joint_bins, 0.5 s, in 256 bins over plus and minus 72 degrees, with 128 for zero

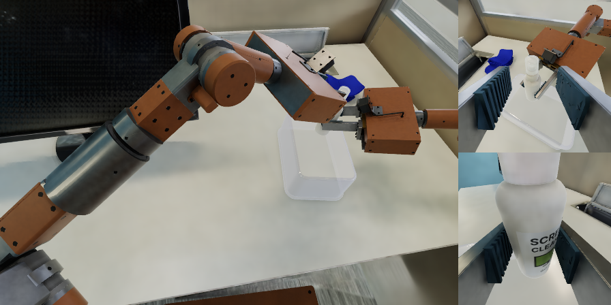R joints 127 -64 -112 -63 101 65 -76, 566 -193 155, 36 88 -31, 92 -38 -1, 35. L joints -125 -99 142 -91 -35 57 9, 544 -137 267, 29 -83 -48, -94 -33 1, 42. Camera 215 101 565, 56 -11 -82, -12 -99 5

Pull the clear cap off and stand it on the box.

130 127 126 131 129 131 126 70 128 128 128 128 128 128 128 124
